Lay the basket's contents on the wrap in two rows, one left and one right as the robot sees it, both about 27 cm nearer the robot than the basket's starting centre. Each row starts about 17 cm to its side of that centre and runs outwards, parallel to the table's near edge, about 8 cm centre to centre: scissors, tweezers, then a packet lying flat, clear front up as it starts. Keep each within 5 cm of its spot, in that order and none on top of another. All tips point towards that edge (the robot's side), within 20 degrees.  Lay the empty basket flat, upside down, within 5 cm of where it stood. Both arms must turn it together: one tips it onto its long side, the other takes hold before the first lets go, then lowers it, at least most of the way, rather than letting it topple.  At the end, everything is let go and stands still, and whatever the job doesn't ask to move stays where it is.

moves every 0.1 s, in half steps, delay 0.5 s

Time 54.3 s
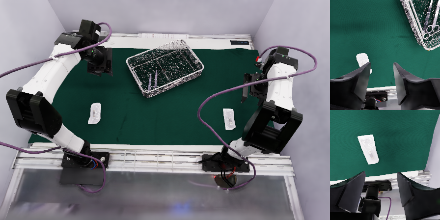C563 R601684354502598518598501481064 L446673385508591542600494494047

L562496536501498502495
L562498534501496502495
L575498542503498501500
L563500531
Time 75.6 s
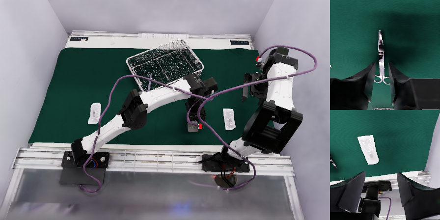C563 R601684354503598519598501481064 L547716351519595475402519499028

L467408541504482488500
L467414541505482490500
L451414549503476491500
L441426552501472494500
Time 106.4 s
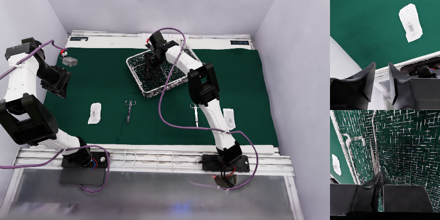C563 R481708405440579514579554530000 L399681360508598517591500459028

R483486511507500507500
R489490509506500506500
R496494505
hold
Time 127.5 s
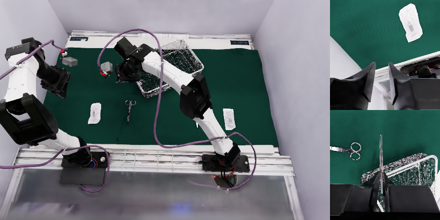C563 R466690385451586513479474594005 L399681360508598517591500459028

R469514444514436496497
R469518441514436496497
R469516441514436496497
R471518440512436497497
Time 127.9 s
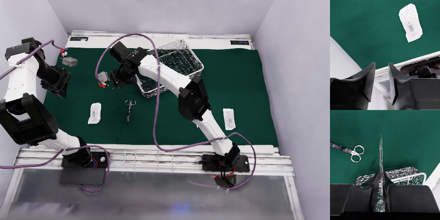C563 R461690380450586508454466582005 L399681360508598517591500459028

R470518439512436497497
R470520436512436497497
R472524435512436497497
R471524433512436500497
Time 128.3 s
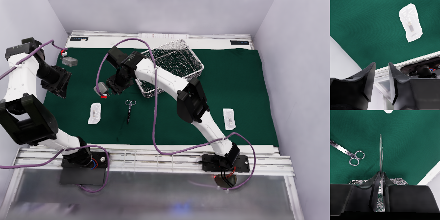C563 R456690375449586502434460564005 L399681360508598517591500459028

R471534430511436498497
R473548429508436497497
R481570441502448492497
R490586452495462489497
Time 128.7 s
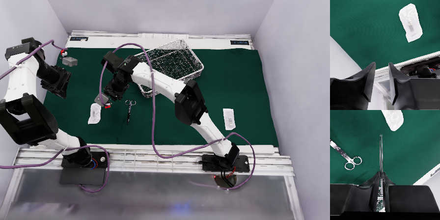C563 R450691369450586495420455540005 L399681360508598517591500459028

R498588463493474485497
R503576472491482487497
R504558473491488489497
R503540475491490494497
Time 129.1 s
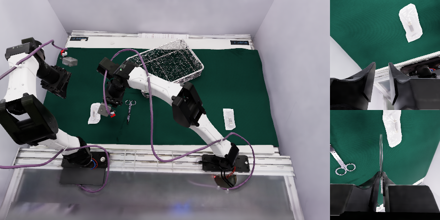C563 R445693362451586489413452513005 L399681360508598517591500459028

R501526476492492495497
R499518477493492497497
R500520478492492495497
R499524477492492495497
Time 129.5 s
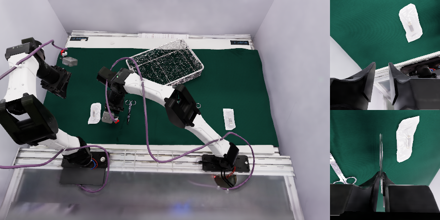C563 R445706360458589483409458505005 L399681360508598517591500459028

R499522477492492495497
R500518478492494495497
R498510478493494497497
R498504478494494499497
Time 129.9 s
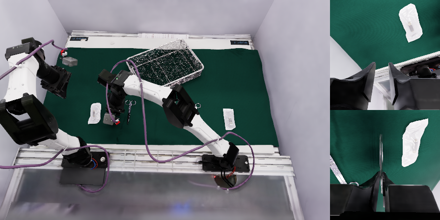C563 R445710360460590482408460504005 L399681360508598517591500459028

R500502478494494499497
R502504477494494499497
R502504477494494499497
R502502477494494499497
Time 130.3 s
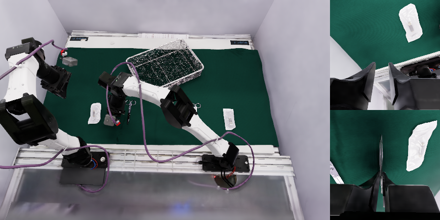C563 R445714360462590480408462505005 L399681360508598517591500459028

R503504479494494499497
R502504482494494499497
R505502490496496498497
R506500494
R506500498
R504500500
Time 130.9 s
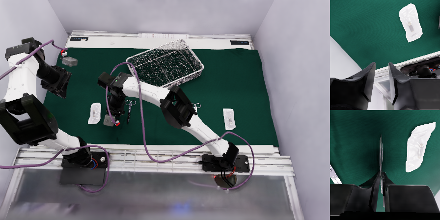C563 R444714359462590480408462504005 L399681360508598517591500459028

hold
hold
hold
R501498502499502498514
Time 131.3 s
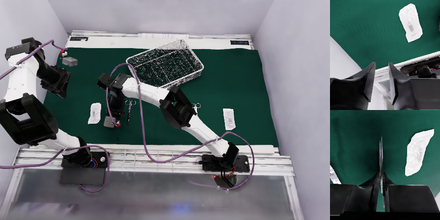C563 R444715357462590477408462503005 L399681360508598517591500459028

R501498502500502500511
R499498503500502500509
R496496505
R496496505
R496496505
R496492505501500502514
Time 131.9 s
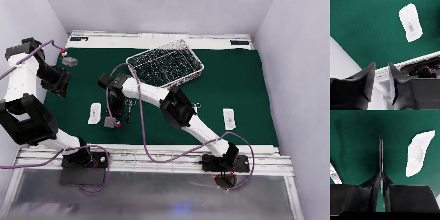C563 R445715356463590476407463503010 L399681360508598517591500459028

R496490505502500503514
R498466504504500507510
R499446503505502508500
R499404503510502515500
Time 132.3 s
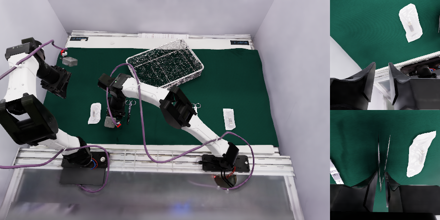C563 R445715356464590476407463503015 L399681360508598517591500459028

R498362504515502523500
R509330518517508527500
R508360519515508523500
R517368534513514520500
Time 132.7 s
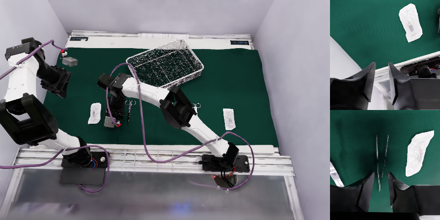C563 R445714356463590476407463503028 L399681360508598517591500459028

R539416546508520509500
R560446563503530501500
R577452574502536499500
R564458559503530498500
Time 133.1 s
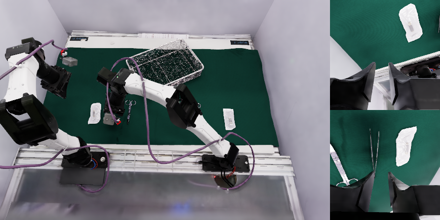C563 R445699356456588480411455501028 L399681360508598517591500459028

R565464553502530496506
R567470552501530494506
R579480556499536491505
R567482545500528493500
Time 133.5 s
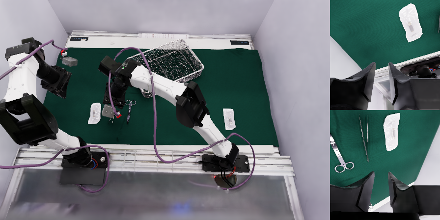C563 R449688361450585486414450506028 L399681360508598517591500459028

R574478552500532493500
R578476550501534494500
R589476552500538493500
R598476551499540491505
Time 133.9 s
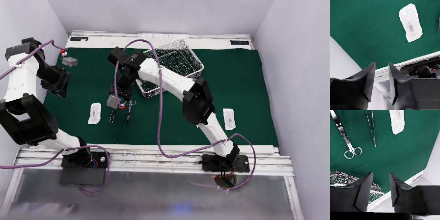C563 R457684369450586491414452518034 L399681360508598517591500459028

R601472556502542492505
R600478552502542492500
R602482543499542491500
R602480539499542491500
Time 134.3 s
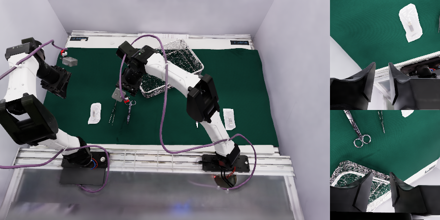C563 R467684375452588496416456531034 L399681360508598517591500459028

R600480537499540491500
R606480534499542491505
R608482530499542491505
R605484525499542491500
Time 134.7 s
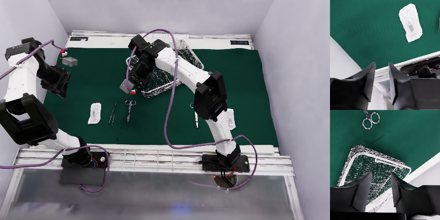C563 R480683383456590503421460546039 L399681360508598517591500459028

R605484522499542491500
R606484520499542491500
R601486516499540491500
R596502512495538489505
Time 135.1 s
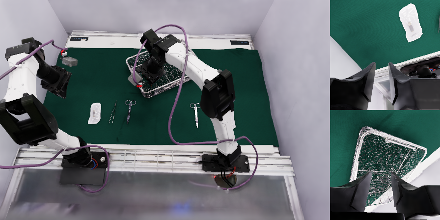C563 R493682388460591508429464561042 L399681360508598517591500459028

R584516508494534487505
R572528504491530487500
R556524502494522487500
R539522501495516489500
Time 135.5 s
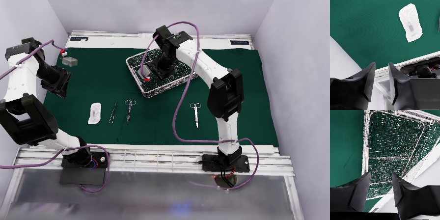C563 R507681392465593512441468574043 L399681360508598517591500459028

R527526501496510491500
R522532500493508490500
R520534501493506490500
R519536504493506490500
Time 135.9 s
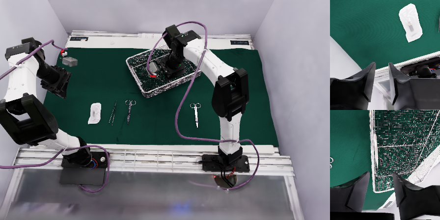C563 R518684393471595513451473583048 L399681360508598517591500459028

R519538504493506490500
R521538503493506490500
R521538503493506490500
R521534503493506490500
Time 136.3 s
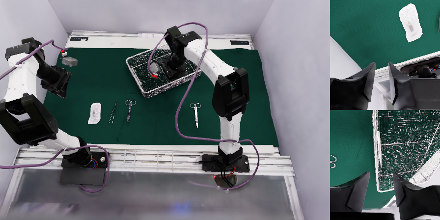C563 R520685392473595512453476585048 L399681360508598517591500459028

R519530504495506492500
R519524504496506491500
R519520504497506492500
R519518504497506492500
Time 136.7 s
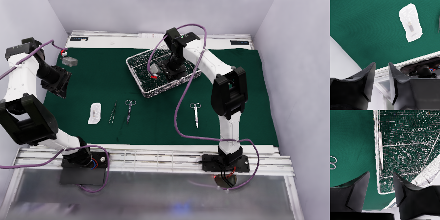C563 R520688392474596510453478585048 L399681360508598517591500459028

R518518502497506492500
R517516504498506494500
R512512500498504494500
R506506498
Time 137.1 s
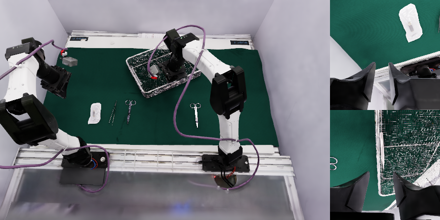C563 R520690392475596508453480586048 L399681360508598517591500459028

hold
hold
hold
hold
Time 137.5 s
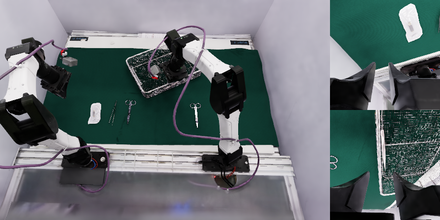C563 R522691393477597508454482587048 L399681360508598517591500459028

R499518503496498500500
R502534506492498498500
R501552509488498496500
R502560511487498494500
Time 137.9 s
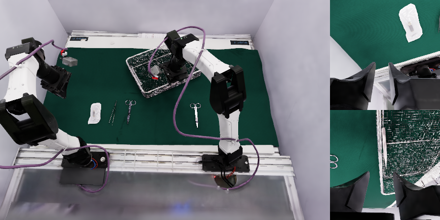C563 R523692393479597508455483587048 L399681360508598517591500459028

R499550513490498495493
R495534515493498497493
R494520516497496499483
R492512517498496501488
R493512514498496501482
R493514514498498501490
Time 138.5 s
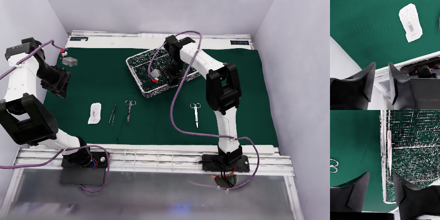C563 R524702393483599501455492589047 L399681360508598517591500459028

R493516512498498501493
R493516512498498501500
R493516514498496501500
R493518514498498501500
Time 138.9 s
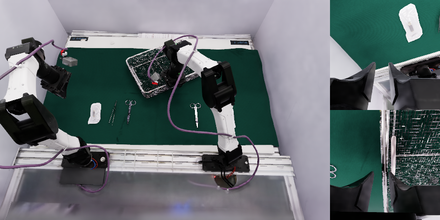C563 R524709393486599495455498589029 L399681360508598517591500459028

R493510514
R493502512
R493500512501498502510
R495500510501498502510
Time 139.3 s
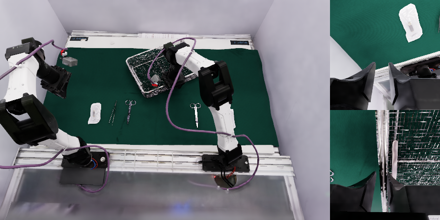C563 R524713393488599492455501589021 L399681360508598517591500459028

R493500512501498502507
R495502510
R494502509
R496500505
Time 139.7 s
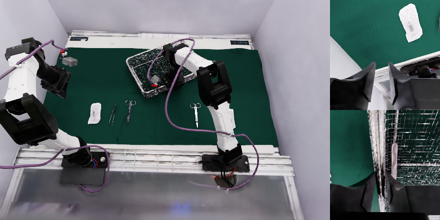C563 R524715393488599491455503589022 L399681360508598517591500459028

R496502505499498503515
R496500505499498503515
R498502504499498503512
hold
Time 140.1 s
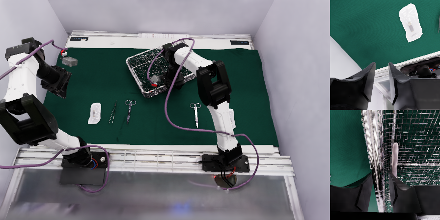C563 R524715394489599491455503589030 L399681360508598517591500459028

hold
hold
hold
R495502503501500502521
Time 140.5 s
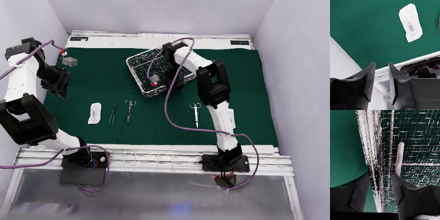C563 R523715394489599492454502589044 L399681360508598517591500459028

R491502508502500503521
R487502513504500502536
R486502519504500502522
R488478515508500505515
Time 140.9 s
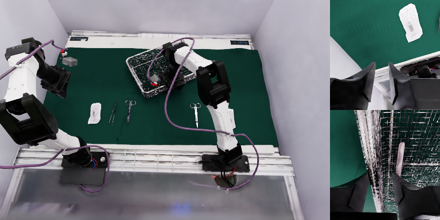C563 R524715395488599492454502589045 L399681360508598517591500459028

R493454507512500507500
R496412500519500511500
R497372499529500515500
R495330503536500519500
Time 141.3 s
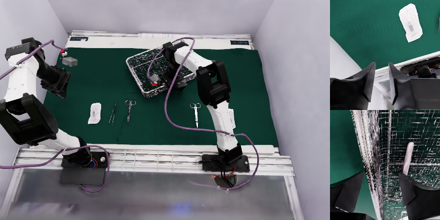C563 R523715396487599492454501589078 L399681360508598517591500459028

R493348507533500517500
R493350507533500517500
R489376517524498515494
R484380527524496515494
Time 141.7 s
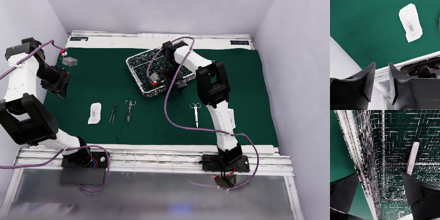C563 R522714397486599494454499589086 L399681360508598517591500459028

R476386544520494516478
R476410547513494513482
R477454546504492509471
R481498536495490503483
